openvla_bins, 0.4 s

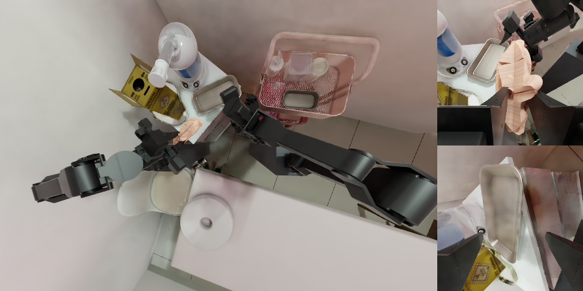R 40 -170 527, -36 -58 73, 38 63 68, 86. L -124 -31 411, 64 -50 59, 65 76 -5, 19. Camera 709, -11 4 -99

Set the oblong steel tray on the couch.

127 131 131 127 127 128 255 128 128 128 128 128 128 0
